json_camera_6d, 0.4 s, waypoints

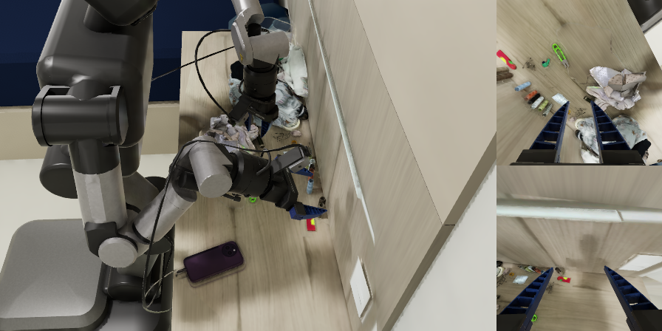R 151 63 1103, 82 21 53, 21 76 -62, 102. L 24 -103 1391, -4 68 73, -81 -45 37, 42. Camera 1149, 0 -64 -77
{"right": {"position": [0.151, 0.063, 1.103], "rotation": [0.531, -0.621, -0.577, 0.211, 0.756, -0.619], "gripper": 0.102}, "left": {"position": [0.024, -0.103, 1.391], "rotation": [-0.580, 0.576, -0.577, -0.814, -0.447, 0.372], "gripper": 0.042}}

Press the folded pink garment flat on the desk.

{"right": {"position": [0.151, 0.063, 1.103], "rotation": [0.531, -0.621, -0.577, 0.211, 0.756, -0.619], "gripper": 0.102}, "left": {"position": [0.007, -0.115, 1.397], "rotation": [-0.513, 0.582, -0.631, -0.857, -0.393, 0.334], "gripper": 0.034}}
